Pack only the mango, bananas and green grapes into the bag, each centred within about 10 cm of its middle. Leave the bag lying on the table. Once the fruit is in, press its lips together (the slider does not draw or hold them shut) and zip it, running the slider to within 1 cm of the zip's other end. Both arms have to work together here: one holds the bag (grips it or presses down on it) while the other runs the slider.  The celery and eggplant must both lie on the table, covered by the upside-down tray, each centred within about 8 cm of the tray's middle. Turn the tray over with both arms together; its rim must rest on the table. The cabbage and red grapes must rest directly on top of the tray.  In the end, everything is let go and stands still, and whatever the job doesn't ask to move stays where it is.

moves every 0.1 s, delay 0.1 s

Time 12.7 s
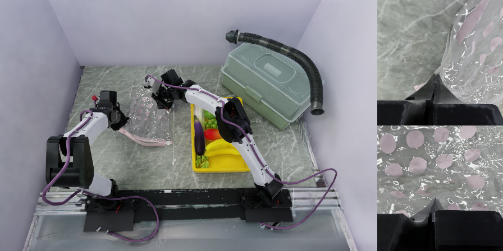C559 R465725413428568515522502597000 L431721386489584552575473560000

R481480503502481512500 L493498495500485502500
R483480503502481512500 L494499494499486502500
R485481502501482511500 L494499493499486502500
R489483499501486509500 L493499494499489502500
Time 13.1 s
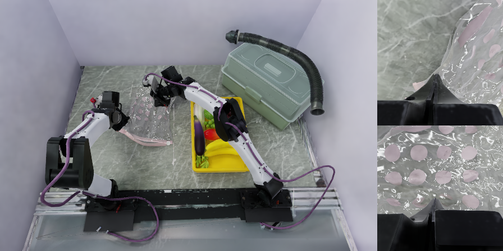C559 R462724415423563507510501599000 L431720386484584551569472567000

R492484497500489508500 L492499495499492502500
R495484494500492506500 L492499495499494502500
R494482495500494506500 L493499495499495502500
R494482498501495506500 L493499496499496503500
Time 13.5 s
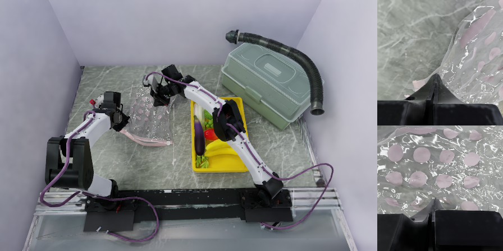C559 R461724415421562501503502600000 L431720385481584550565472571000

R493481499501496506500 L494499496499497502500
R494483500501496506500 L496500497
R496487501501498504500 L498500498
R498495500
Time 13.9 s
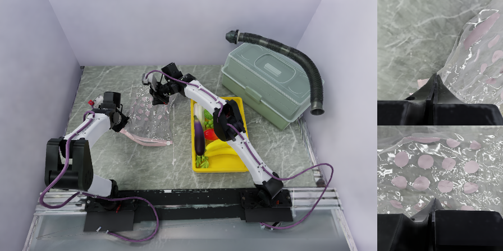C559 R459720414419558499500501600000 L430720384479584549564474572000

hold
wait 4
R503499499499505498500
R506496498499510497500
R510492497499517494500
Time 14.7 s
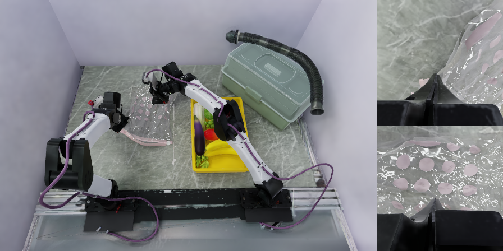C559 R459720414418558498500502600000 L430720384478585549564475573000

R513480498500524493500
R510459502504528495500 L487495502
R507449503507529497500 L474490502
R509453502504529498500 L472489508500508500500
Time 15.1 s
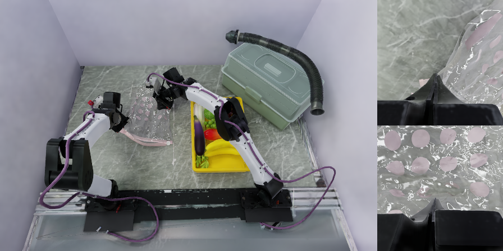C559 R466723412427568511521507598000 L427720383477585548562475574000

R513466501500530497500 L478489513500517499500
R518479501496531496500 L490491522500526498500
R522487499493531495500 L496494527499531498500
R524489495492531495500 L497500528498532498500
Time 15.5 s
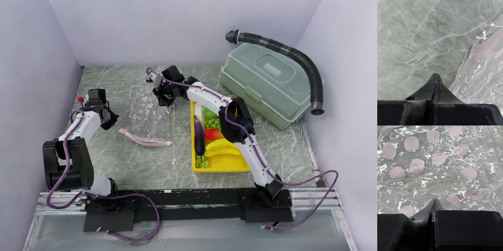C559 R470719413435572526545508589000 L419717386483585550570475567000

R525487492492531495500 L498501528498533498500
R525484490492531495500 L498499527498533497500
R525482490492530495500 L498499527499534497500
R526484490492530494500 L498499526499534496500
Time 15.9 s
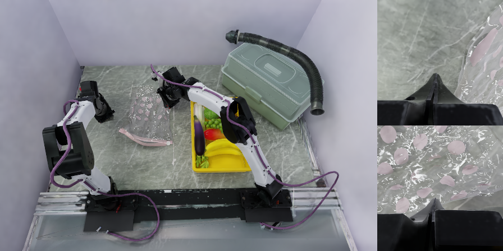C559 R475720412446578533564512576000 L416718393495587550583476550000

R527486489491530494500 L498501524498534496500
R528486489491531494500 L499502522498534496500
R527483490492531494500 L499503521498533496500
R526480492493531494500 L501506516498532495500
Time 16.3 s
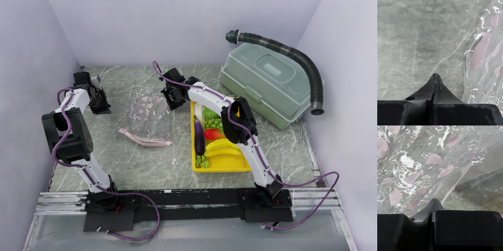C559 R482723409461586534581515556000 L413718401510588547593476527000

R525477494494531495500 L501508514497530495500
R526480494494530494500 L501520510498523495500
R529487493493531493500 L500530507499516495500
R529493493492531492500 L501534502499510495500
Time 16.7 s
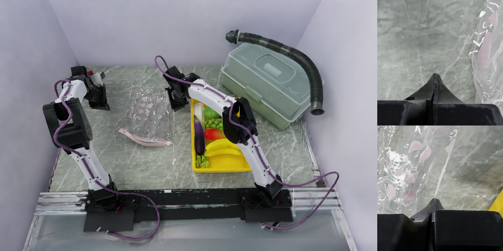C559 R488719406475591534594515530000 L411722406521589541597475504000

R528500494491531491500 L502532503500507495500
R526515496490525491500 L503528503501505496500
R526528497489519491500 L504523504502504496500
R527534496489514491500 L504519504503504496500
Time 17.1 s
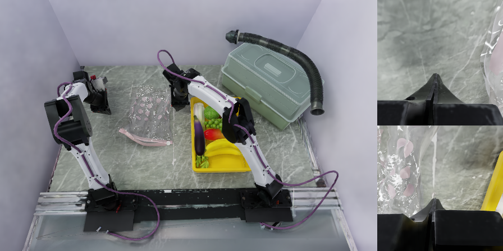C559 R491718405483594531598514511000 L410728405523589539597475502000

R521525497492510492500 L504515505502504496500
R514517498495507495500 L504512504502504496500
R509512499496505496500 L504510504501503495500
R507510499497504497500 L505508503501503495500
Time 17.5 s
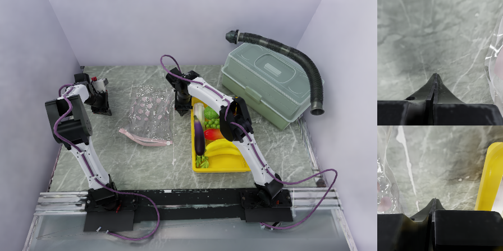C559 R495727404491597523600509502000 L410730406522589539597475502000

R507510500497504497500 L505508502501503495500
R509511499497504497500 L505508502501503495500
R508510500498503497500 L504507501501503496500
R507510500498503497500 L503505501500502497500
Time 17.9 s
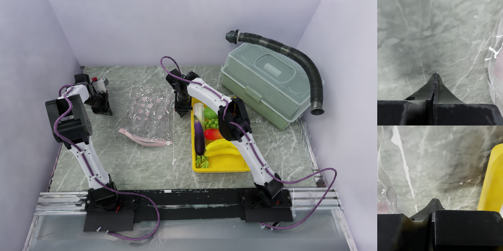C559 R495730404491597521600509501000 L411732406525588540596473500000

R507511500498503497500 L502502500
R506509500499503497500
R507506501499503497500
R506502501500503498500
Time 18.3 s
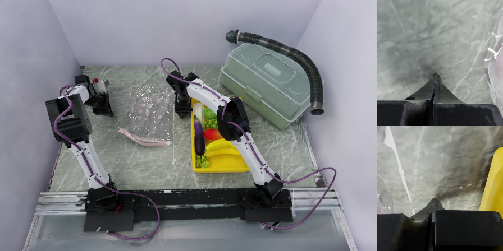C559 R496732404492598518600508501000 L412733406528588539596470499000

R506501502501503498500
R507501501501503497500
R507501501501503497500
R507501501501502497500
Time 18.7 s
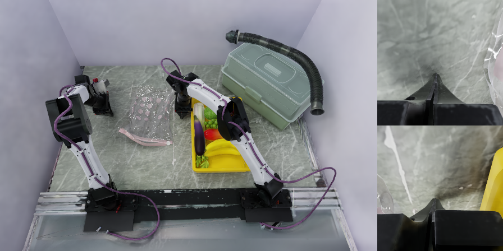C559 R495732404491598518600509500000 L412733406528588539596470499000

R507501501501502497500
R506501500500501497500
R505501500
R503500499
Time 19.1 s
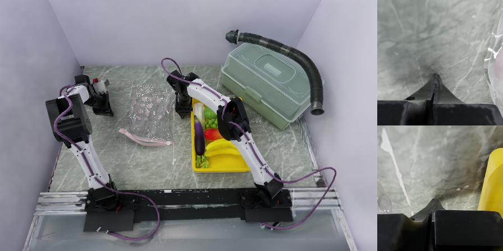C559 R497732405493598519600507499000 L412733406528588539596470499000

R502500498
hold
hold
hold
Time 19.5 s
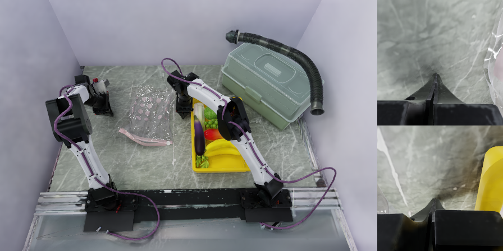C559 R497733404495598519600506498000 L412733406528588539596470499000

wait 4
R498502501 L499501500
R498504501 L499503501
R498506501 L499505501
R498508501 L499508501
R498508501 L500507501
R499507501 L499507501
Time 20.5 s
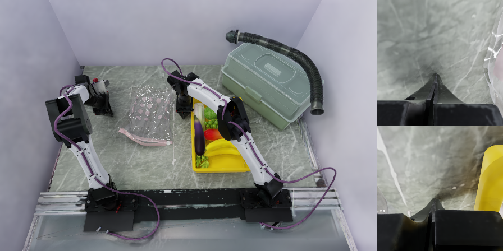C559 R497733404495598519600506498000 L412733406528588539595470499000

R499508500 L500507501
R500508500 L500507501
R500508499 L499507501
R500508499 L499507501
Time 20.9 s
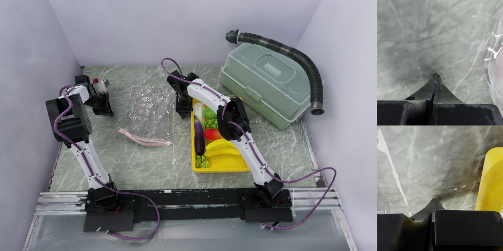C559 R497733405494598519600506499000 L412733406528588539595470499000

R501506498 L499507501
R501506498 L500507500
R501506498 L500507500
R501506498 L500507498
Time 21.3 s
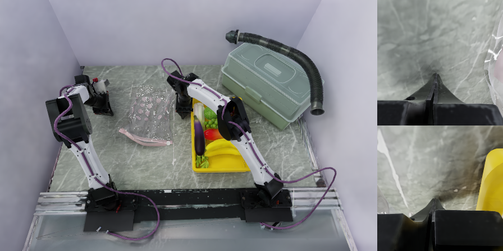C559 R497733405494598519600506499000 L411733407528587540596471498000

R501506498 L500507497
R501506498 L500507497
R498504499499500502500 L501505497
R495502499499500504500 L502503497
R492501499498500506500 L502503497
R489501499498500507500 L503502497
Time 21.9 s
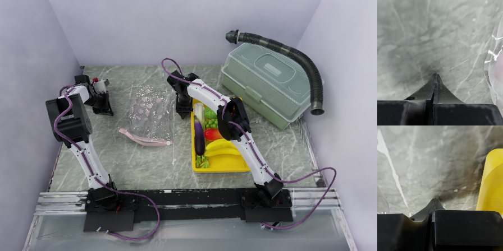C559 R497733405493598519600507498000 L411733407528587541596471498000

R485500499499499507500 L504501497
R481500499499499507500 L505502497
R480501499499500506500 L505502496
R478501499499500506500 L506502496
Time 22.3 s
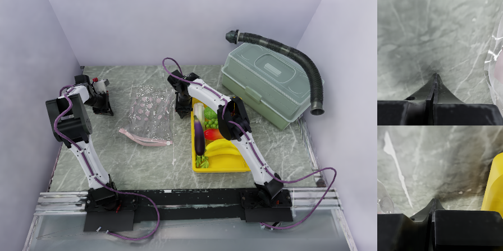C559 R495733405489598518599511498000 L411733407527587541596471498000

R475500499499500506500 L507502496
R473501497499500506500 L509502496
R472501495499499506500 L511502495
R472501492500499507500 L514502495
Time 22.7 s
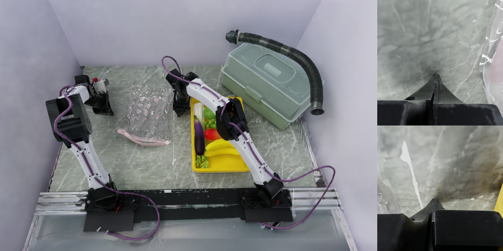C559 R491733408485597520599515497000 L411733407527587541596471499000

R472501491500499508500 L516502494
R471501491501499508500 L518502493
R473501492502499508500 L519502491
R473501491503499508500 L520501490497501499500
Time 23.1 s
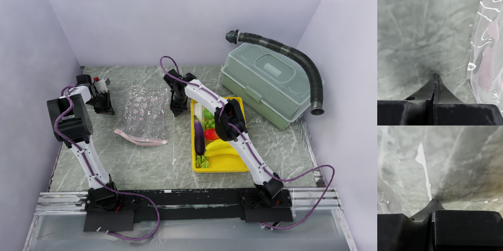C559 R487733408482596522598519497000 L413733409526587543596472499000

R500500500500500500500 L500500500500500500500
R500500500 L500500500
hold
hold
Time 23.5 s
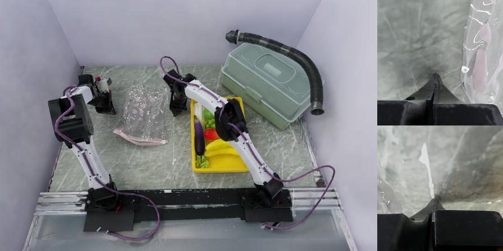C559 R487733408481596522598520496000 L414733409526586543596472498000

R498500498
R498500498
hold
hold
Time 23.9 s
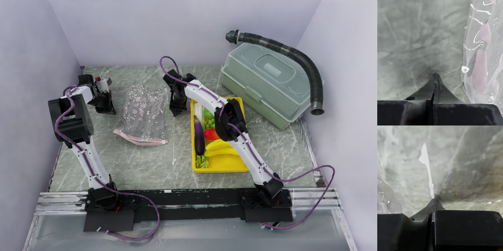C559 R487733408482596522598519496000 L414733409526586543596472498000

hold
hold
hold
hold
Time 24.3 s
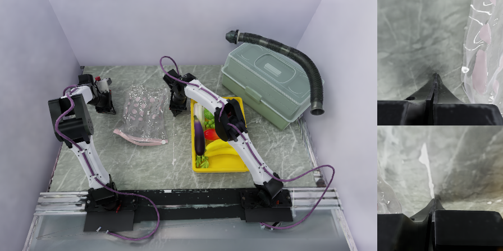C559 R487733408482596522598519496000 L414733409526586543596472498000

R500498500 L501499493
R499497500500499501500 L501497488
R499497500500498501500 L502497488499499500500
R498496500 L503497488
R497496500500497502500 L505497488498499499500
R496496501500497502500 L507498488497498499500
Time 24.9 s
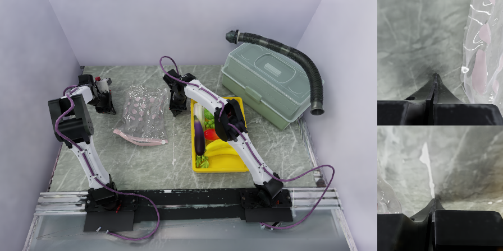C559 R487733408481596521598520497000 L414733409526586544596472498000

R494497501501497503500 L509498488497498499500
R492496501501497503500 L510498488496497499500
R492496501502497503500 L511498488496498499500
R490496502502497504500 L513498488496498499500
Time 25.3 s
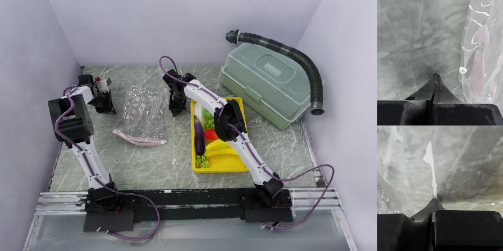C559 R486733407480596520598521499000 L414733409525586544596472500000

R489496502503497504500 L515498488496498499500
R487496502503497505500 L515498488496498499500
R486496502504498505500 L516497488496499498500
R484495502504499506500 L518497488496500498500
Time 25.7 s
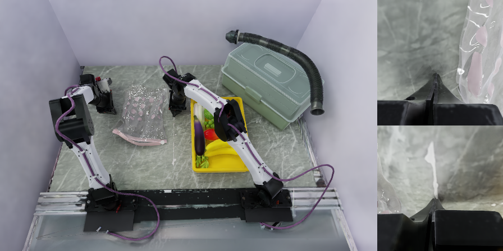C559 R486733407479596520598521500000 L415733409523587543596473503000

R482494502505499506500 L520495488497500497500
R481492502507499507500 L521493488497501497500
R479488502508500507500 L523490488497501496500
R477485502510501507500 L525486488497501496500
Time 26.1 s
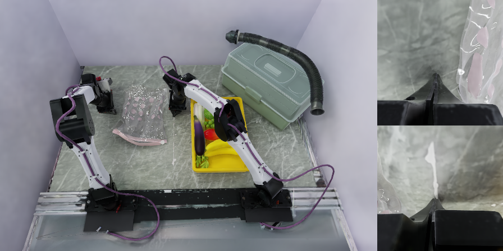C559 R486733407479595521598522501000 L415733409521588543597475504000

R475478502512501507500 L527480488497501495500
R472472501513501507500 L530474487498502494500
R470467501514502507500 L532469488498502493500
R467462502515502509500 L534464491500502493500
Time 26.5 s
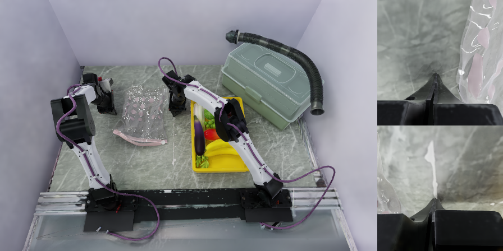C559 R486733407482595526598518501000 L415732407518590540597478505000

R464459501515502510500 L536463494501502492500
R460456501515502512500 L538463496502503491500
R456455502515502515500 L538466497502503491500
R452453501514501516500 L540469496501503490500
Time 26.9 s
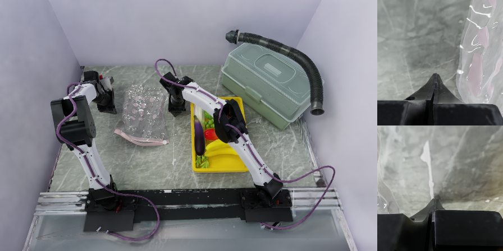C559 R487733408489594532599512501000 L416728407515590540598481506000

R452453501513501518500 L540473495501503489500
R449452501512500519500 L542475494501503489500
R446452501512500520500 L544475493501504488500
R446452501512499521500 L544476493501504488500
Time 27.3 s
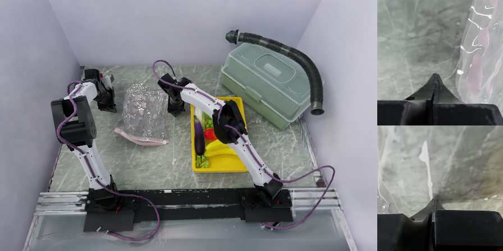C559 R488733408492594534600508500000 L416727408513590540598482507000

R445452501512499522500 L542477493501504487500
R443452502512498523500 L540479492500504487500
R442452502511498524500 L540479492500504487500
R442452502511498524500 L540479492500505487500
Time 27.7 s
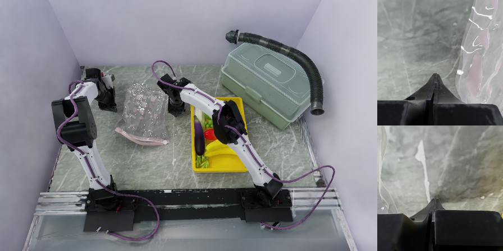C559 R488732407495593535600506499000 L417726408513591541598483508000

R442452501511498524500 L540479493501505487500
R442452501511498524500 L540479493501505487500
R442452501511498524500 L540479494501505487500
R442452501511498524500 L540479494501505487500
R442452501511498524500 L540479494501505487500
R442452501511498524500 L540479494501505487500
R442452501510498524500 L540479494501505487500
R442452501510498524500 L540479494501505487500
R442452501510498524500 L540479494501505487500
R442452502511497524500 L540479494501505487500
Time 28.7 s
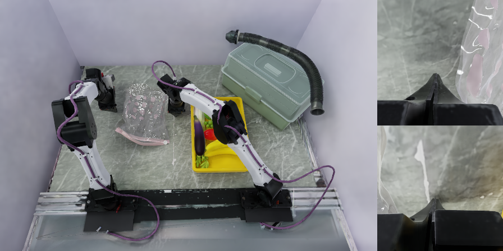C559 R488733407495593535600506499000 L417726408513591540598483508000

R442452502511497524500 L539479493501505487500
R442452502511497524500 L540479494501505487500
R442452502511497524500 L540479494501505487500
R442452502511497524500 L539479494501505487500
R442452502511497524500 L539479494501505487500
R442452502511497524500 L540479494501505487500
R442452502511497524500 L540479494501505487500
R500500500500500500500 L500500500500500500500
hold
R498499500
R497499499 L503497500
R496498499 L503494501
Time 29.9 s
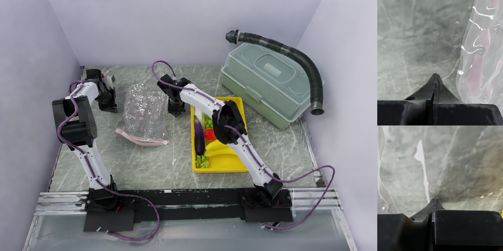C559 R489733407495593535600506499000 L417728407512591539598483508000

R496498499 L503494501
R496498499 L503494501
R495495500500499504500 L506493499502501497500
R494492500500499506500 L508493498502502495500
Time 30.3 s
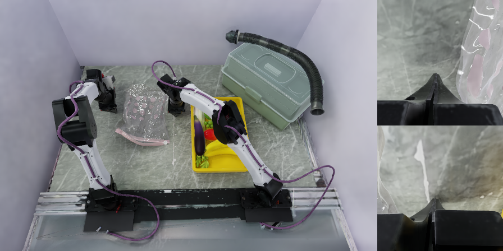C559 R489733407495593535600506499000 L417728407512591539598483508000

R493488501500499508500 L510492497503503492500
R492485502500498510500 L513491496503503490500
R490482502500498513500 L515489496503504488500
R487479502501498516500 L517488496503504488500
R487479502502498514500 L517489496503504489500
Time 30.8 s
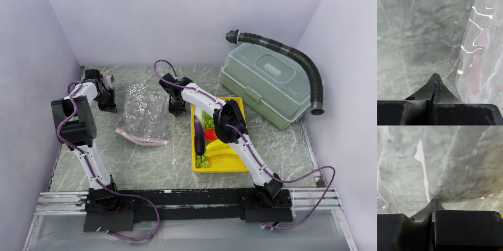C559 R489733407490594532599511499000 L417727408516590540597479508000

R485476502502498514500 L518488496503505489500
R482473503503497515500 L519487495503505489500
R481472503503497516500 L519487495503505489500
R479470503504497518500 L519488495503505489500
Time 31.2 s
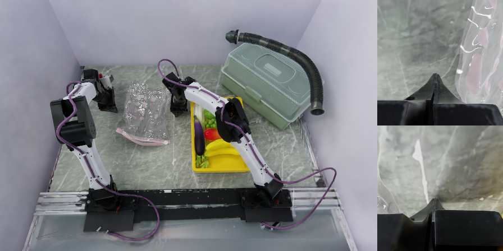C559 R489733407485594529599516499000 L418726408520589541597476507000

R477467503504497519500 L518490495502504490500
R477467503505497518500 L518491495502504491500
R477467504506497516500 L517492495501504492500
R477467504506497514500 L517492494501504492500
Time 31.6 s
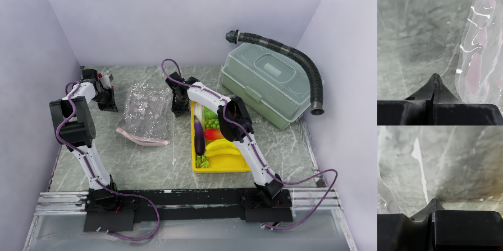C559 R489733407481594528598521498000 L418725408521588542596474506000

R477467504507498513500 L516493495501504492500
R476467505507498513500 L515495495501504493500
R476467505507498513500 L515498496500503493500
R476467505507498513500 L514501496499503493500
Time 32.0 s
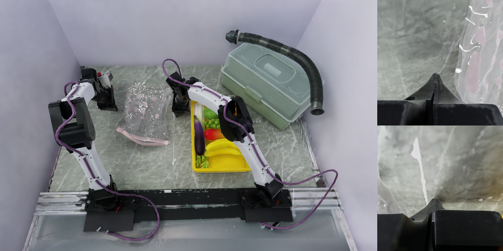C559 R490733407481594527598521499000 L419723408522587543596473505000

R476466505507498513500 L514501497499503493500
R476467504507498513500 L514501497499503493500
R476467505507498513500 L514501497499503494500
R476467505507498513500 L514501497499503494500
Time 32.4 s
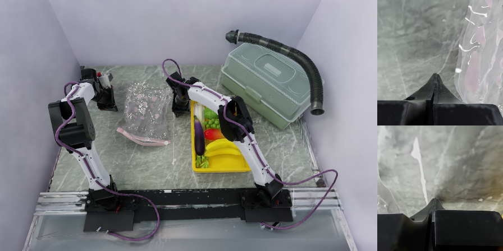C559 R490733407481594527598520499000 L419723407523587543596473505000

R476459505508498513500 L514502497499503494500
R476453505509499513500 L514504497499503494500
R476447505510499513500 L514505497499502494500
R475442505511499514500 L513506497499502494500
R474441507513499514500 L511505497499502494500
R472442508514499514500 L510504498500501495500
R469447509515497515500 L507504497500499495500
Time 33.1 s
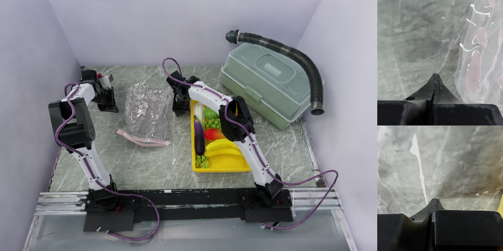C559 R491730406481594528598520499000 L419724406524587543596472505000

R466453508515496514500 L505504495500498495500
R461458509516494515500 L501501494500495495500
R457459510517492515500 L498498494501493495500
R453460510517490515500 L494496494502491495500
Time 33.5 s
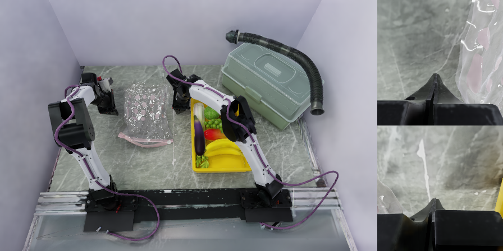C559 R490727409480592533598521501000 L419727403523588542595471507000

R451460511517488515500 L493496493502490496500
R450461512517488515500 L492497493502489496500
R448462514517487515500 L491498494502488496500
R446464515516487515500 L490498495502487497500
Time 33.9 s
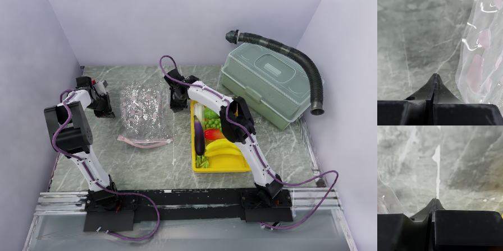C559 R486726410476590537597522509000 L416726399521588543594470515000

R445470513515487514500 L489499495502487497500
R447476508513487513500 L490499497502488498500
R448479503511487513500 L490499498502489499500
R451479499509487512500 L491499501503490500500
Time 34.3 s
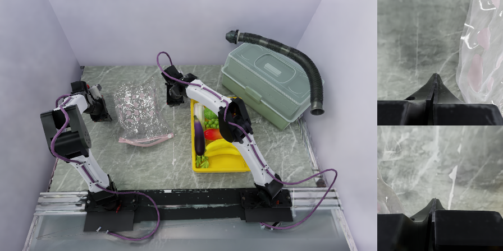C559 R481724415471586543595523518000 L413727395519587545591468525000

R452476499508488513500 L492499503503491500500
R454478497507489513500 L493501505503493501500
R456481493506490513500 L494502507503494501500
R458485490504491513500 L494504508503495501500
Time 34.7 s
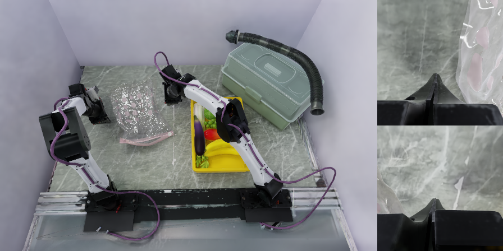C559 R479724418469584544595523523000 L412727393517587546590467528000

R459487490504491513500 L494505508503495501500
R459491489503492512500 L494505509503495501500
R461491487503492512500 L495504509503496501500
R462492485502492511500 L496502509502496501500
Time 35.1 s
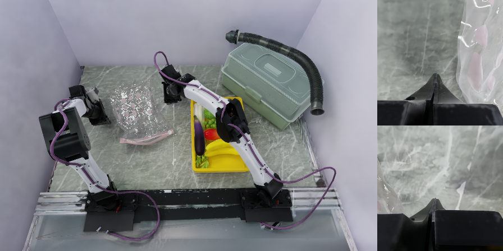C559 R478723419467583546594524524000 L411729393517587546590467529000

R463490485502492511500 L496501510502496501500
R463488485502492511500 L496501509502496501500
R463488484501492511500 L496501510502496501500
R464488484501492511500 L496501510502496501500
